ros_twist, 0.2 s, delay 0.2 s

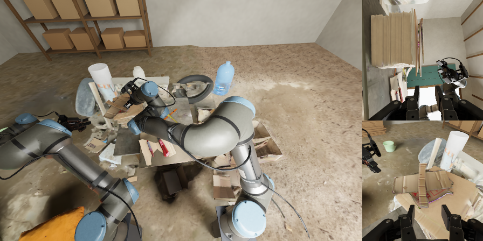R 647 257 275, 46 61 -64, 84 -54 8, 50. L 594 549 179, 27 -96 6, -8 4 100, 30. Camera -63 -51 897, 65 -2 -76, -6 -100 -2

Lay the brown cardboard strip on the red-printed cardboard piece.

right_twist: {linear: {x: -0.009, y: -0.016, z: 0.017}, angular: {x: 0.00, y: 0.00, z: 0.00}}
right_gripper: {position: 0.050}
left_twist: {linear: {x: 0.000, y: 0.000, z: 0.000}, angular: {x: 0.00, y: 0.00, z: 0.00}}
left_gripper: {position: 0.030}
